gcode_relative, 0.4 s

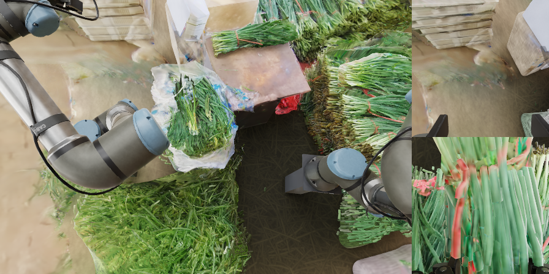R 156 -786 160, 0 1 -100, 96 28 0, 63. L 366 536 430, 47 2 -88, 2 -100 -1, 87. Camera -248 19 1099, 32 2 -95, 10 -99 1

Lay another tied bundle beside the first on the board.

T1 G91 G1 X39.7 Y56.2 Z60.3 A0.0 B0.0 C0.0 S22.9
